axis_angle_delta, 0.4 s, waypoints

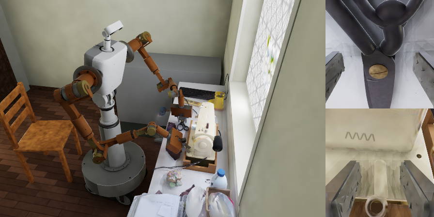R 564 -141 92, 80 16 -58, 20 -98 0, 27. L 424 220 24, 4 18 -98, -100 -7 -5, 48. Camera 791 -1241 1163, -28 78 -56, 94 34 0

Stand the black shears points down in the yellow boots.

right position: 0.0 0.0 -0.5; rotation: 0.80 -0.07 0.59 0.1; gripper: 2.6
left position: 0.1 0.1 -0.6; rotation: 0.37 -0.38 -0.85 0.1; gripper: 4.7
